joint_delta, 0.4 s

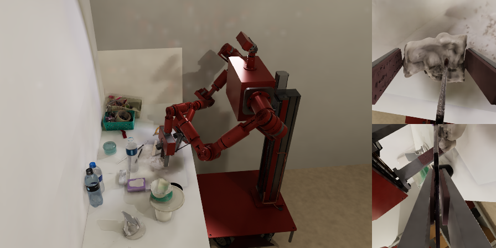R joints 131 -98 -134 -76 44 43 93, 405 148 130, 43 83 -35, -51 -10 -86, 4. L joints -134 -99 141 -85 -23 115 -70, 468 174 82, 13 3 -99, 21 -98 0, 68. Camera 500 1558 1260, -9 -82 -56, -99 11 0

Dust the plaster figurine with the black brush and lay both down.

R523485491535505495502496 L500500500500500500500459
